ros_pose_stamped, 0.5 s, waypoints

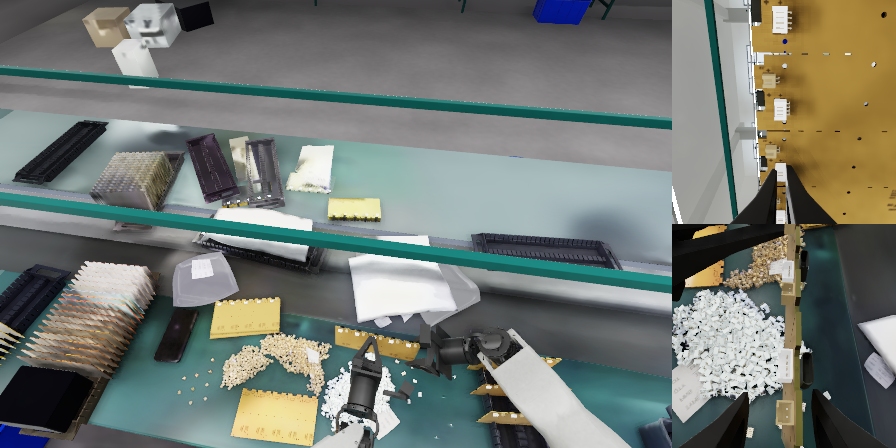R 448 -118 141, 15 77 -62, 98 -19 0, 39. L 460 -21 193, 97 -25 -1, -1 1 -100, 6. Base. Camera 158 60 965, 66 0 -76, 0 -100 0
right_pose: {position: {x: 0.4475, y: -0.1181, z: 0.1408}, orientation: {x: -0.696, y: -0.572, z: -0.333, w: 0.277}}
right_gripper: {position: 0.0394}
left_pose: {position: {x: 0.4602, y: -0.0213, z: 0.1928}, orientation: {x: -0.435, y: 0.562, z: -0.554, w: 0.433}}
left_gripper: {position: 0.0058}
base: {forward: 0.0000, left: 0.0000, turn_left: 0.000}

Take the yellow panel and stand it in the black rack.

right_pose: {position: {x: 0.4535, y: -0.1194, z: 0.1405}, orientation: {x: -0.699, y: -0.569, z: -0.340, w: 0.270}}
right_gripper: {position: 0.0000}
left_pose: {position: {x: 0.4601, y: -0.0213, z: 0.1934}, orientation: {x: -0.434, y: 0.562, z: -0.555, w: 0.434}}
left_gripper: {position: 0.0000}
